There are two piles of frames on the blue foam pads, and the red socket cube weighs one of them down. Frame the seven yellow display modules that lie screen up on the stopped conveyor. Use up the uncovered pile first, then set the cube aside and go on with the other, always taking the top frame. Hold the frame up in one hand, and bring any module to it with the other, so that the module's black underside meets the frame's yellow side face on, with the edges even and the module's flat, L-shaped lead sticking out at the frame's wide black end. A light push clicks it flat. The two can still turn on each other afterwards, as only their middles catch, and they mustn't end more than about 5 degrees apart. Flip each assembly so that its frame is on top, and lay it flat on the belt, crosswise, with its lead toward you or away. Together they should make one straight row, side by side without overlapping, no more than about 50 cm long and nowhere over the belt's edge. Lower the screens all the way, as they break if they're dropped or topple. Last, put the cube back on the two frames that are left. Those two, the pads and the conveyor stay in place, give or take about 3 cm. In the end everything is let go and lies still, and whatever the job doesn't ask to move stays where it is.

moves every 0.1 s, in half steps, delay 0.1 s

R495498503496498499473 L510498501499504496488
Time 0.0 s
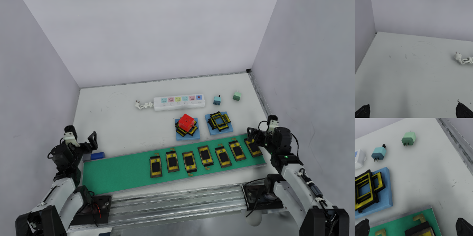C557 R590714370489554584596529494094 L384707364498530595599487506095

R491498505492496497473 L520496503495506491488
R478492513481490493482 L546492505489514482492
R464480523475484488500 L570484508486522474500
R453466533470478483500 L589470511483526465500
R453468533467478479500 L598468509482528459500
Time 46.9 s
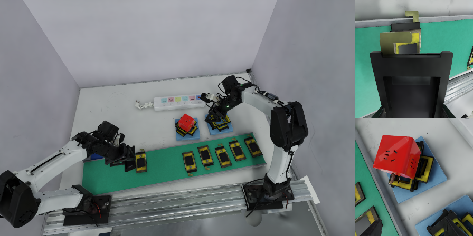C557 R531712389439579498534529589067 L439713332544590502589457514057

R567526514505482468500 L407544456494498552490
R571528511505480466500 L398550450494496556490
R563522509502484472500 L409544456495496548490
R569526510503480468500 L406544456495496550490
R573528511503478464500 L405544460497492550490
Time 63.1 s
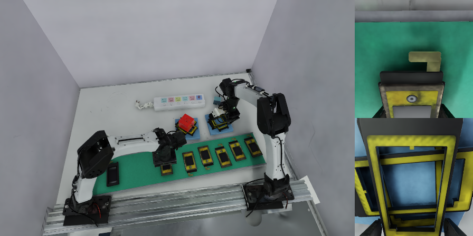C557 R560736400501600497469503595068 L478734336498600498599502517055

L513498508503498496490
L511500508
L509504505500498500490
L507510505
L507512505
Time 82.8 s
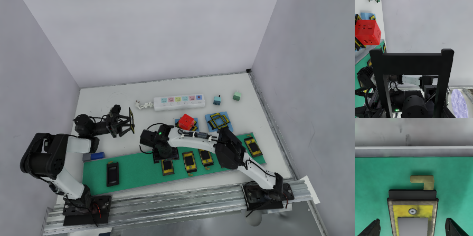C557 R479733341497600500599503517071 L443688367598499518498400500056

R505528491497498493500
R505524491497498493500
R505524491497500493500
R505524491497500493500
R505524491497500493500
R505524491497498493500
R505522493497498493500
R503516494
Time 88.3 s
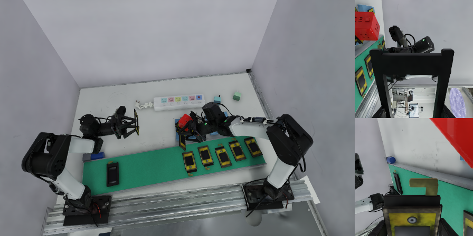C557 R498710362412548496548587493055 L450688365599499514499400503057

R496376540517498561490 L581496514506498501490
R504384539517498561490 L591498514506500501490
R505394537516500557490 L598500510504500501490
R503404535516498553490 L595500512504500501490
R500414528515498547490 L591500514
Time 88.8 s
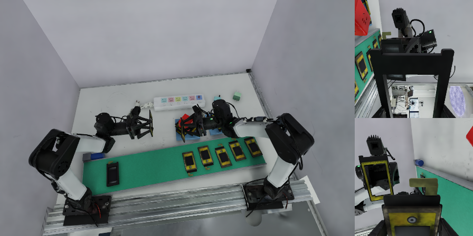C557 R499699368402522499522597491055 L468688363600500508499400503057

R501422520517498537490 L567498514506498501490
R495426518518498531490 L559498513506498501490
R492432513517498525490 L551496512506498499490
R488440512515498520490 L553496510506498499490
R488446512515500518490 L552496506506500499490
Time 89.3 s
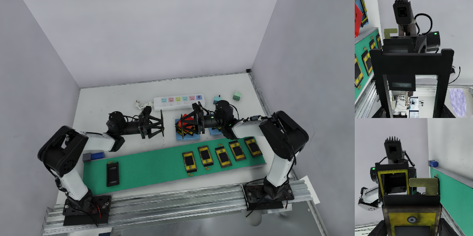C557 R498696370401511499512599491055 L478689364600500507500400504057

R488446514515500518490 L545494507506500499490
R488444514517500519490 L537492510508498499490
R486444512518500517490 L533492507508498499490
R484444512518500515490 L532494505508500499490
R482442510518500515490 L532494505508500499490
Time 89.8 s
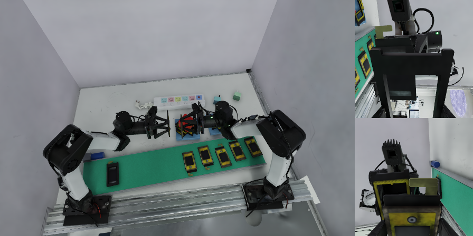C557 R497696370400510499510599490055 L484689363600501506501400504057

R480442511520500515490 L532494505509500497490
R482442515520500515490 L528494504507500497490
R483442518520502515490 L521494505509500497490
R487438520520502515490 L517490507509500497490
R487436520520502517490 L513486506509500497490
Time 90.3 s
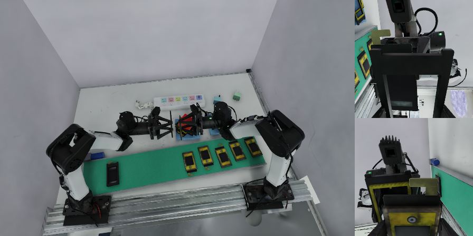C557 R496697369401510497510599489055 L487690363600501506501400505057

R487436518520502517490 L513486506509500497490
R489436519520502517490 L514488504509500497490
R489442517518502515490 L512490504509500497490
R494460511513502510490 L508498501
R499478506507502505490
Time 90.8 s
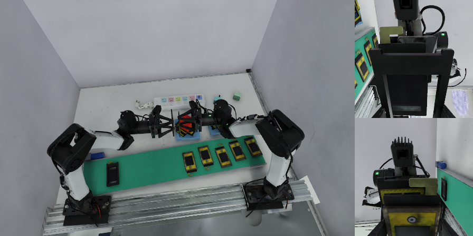C557 R494691371400505498505600496055 L489689364600500506500400502057

R502490500
R502496500 L500494500
L500492500
L498494500
L500494500
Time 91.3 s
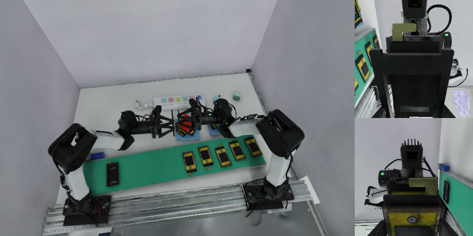C557 R494690372400503499503600498055 L489689364600500506500400501057

hold
hold
hold
hold
hold
hold
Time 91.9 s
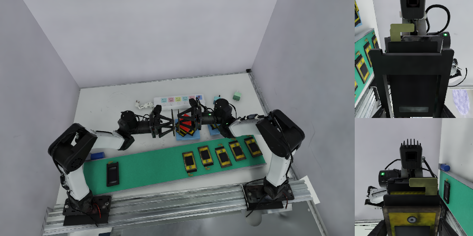C557 R494689372400503499503600498056 L489689364600500506500400500057

hold
R500504498
R500504498
R501506496 L500500498
R499510492500498498490
R497510491 L501500496
R498512490 L501500496
R496512487 L503500494
R496512485 L505500491498502500490
R496512485500496498490 L506500489
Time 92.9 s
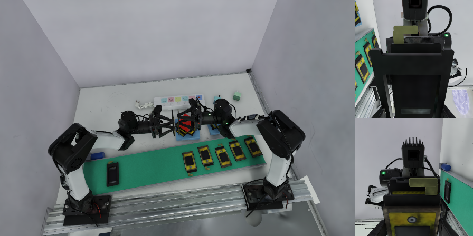C557 R493688371400503498503600499056 L489689364600500506500400500057

R496512485 L506500489498502500490
R491512478500494498490 L511500483498504500490
R486512470500492498490 L513500478498506500490
R483512465500490498490 L518500472498508500490
R483510463500490498490 L519502470498508502490
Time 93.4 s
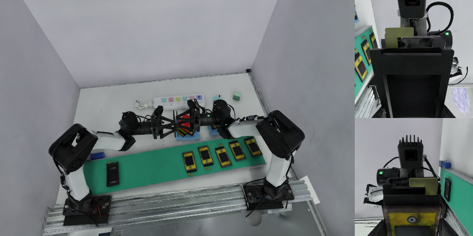C557 R492689368400503496503600498056 L491688361600499504499400499057

R481508463500488500490 L523502467498510502490
R476506458502488500490 L526500463498510502490
R469506449502484500490 L533500454498514500490
R464504440502482500490 L540498447498516500490
R464504440502482500490 L540498447498516500490
R464504440502482500490 L540498449498516500490
R471504451502486500490 L531498458498512500490
R476506458502488500490 L525500465498510502490
R481506465500490500490 L521502471498510502490
R484508469500490500490 L518502474498508502490
R482508469500490500490 L518502474498508502490
R486508474500492500490 L513502478498506502490
R489508478500494500490 L511502483
R492508483 L506502487498504502490
R496508487 L503504490
R496508487 L503504490
R494508485 L503502490
R494508487 L505504491
R496508487 L505504491
R496508487 L505504491
R496508487 L505502491
R496508487 L503502490
R496508487 L503504490
R496508489 L503502490
R496508489 L503502492
R496508489 L503502492
R496506489 L503502492
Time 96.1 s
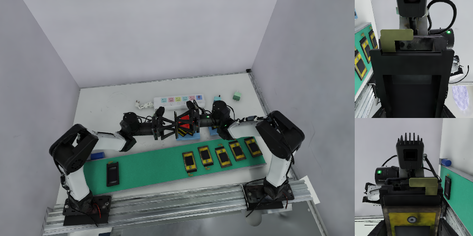C557 R492689367400503495503600498056 L492688360600499503499400499057

R495506491 L503502494
R495506491 L503502494
R495506491 L503500494
R495504491 L503500494
R495504491 L503500494
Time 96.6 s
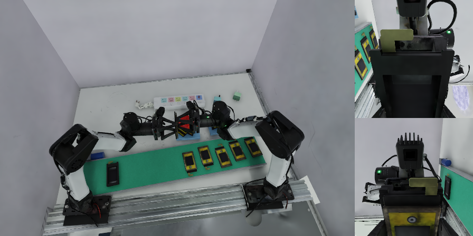C557 R492689367400503495503600498056 L492689360600500502500400500057

R495504491 L503500494
R495504493 L503500494
R495504493 L503500494
R495504493 L503500494
R495504493 L503500494
R495504493 L503500494
R500502500500500500514 L498500500498500500490
R505500507500502500513 L495500505500498500490
R508500511500504500511 L495500505
R511494520 L495502507
R524494530502508500500 L495502507
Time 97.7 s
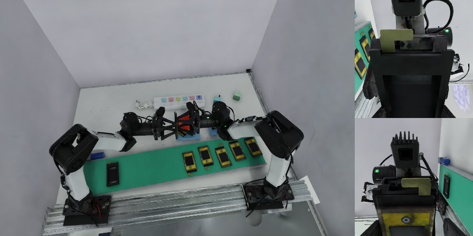C557 R492690367400504495504600498067 L492688360600499502499400499057

R537494540502512500500 L495502507
R556500547503512494500 L489502508
R573506553506514489500 L482504510
R585518557507512477500 L463506507501492508490
R589528552507508465500 L447510502502490512490
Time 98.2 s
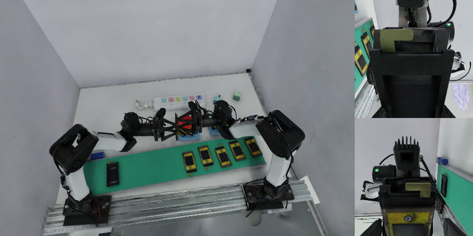C557 R497692369400506495506600500067 L492690359600501499501400501057

R587538543507502453500 L427522491502486527490
R583544539508498447500 L414530481505484537490
R584546535507496442500 L407544476505482547490
R591554526505496440500 L405560474504482555490
R599560517503496438500 L405582472501480563490
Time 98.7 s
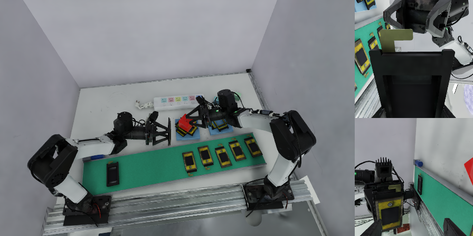C557 R507697375405531493530595510067 L482689351598519502519402499057

R603564517503498436500 L401598471498478566490
R605570518502498434500 L398606469496478570490
R607576518500498431500 L394606466496480570490
R609580516500498429500 L394600464496480570490
R611576515500498429500 L394596462498482570490
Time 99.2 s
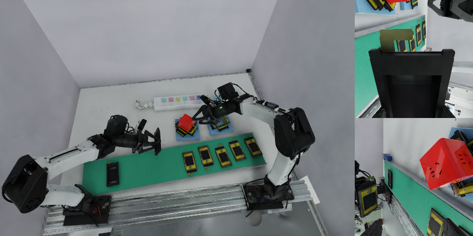C557 R517706378420559491556580520067 L468699344586551509551414503057

R613568517502498430500 L392594462498482570490
R614562519502498430500 L393592458498484570490
R616558519502498430500 L393590458498484570490
R620558520502498430500 L391586457500482569490
R623556518504500430500 L389586457500482569490
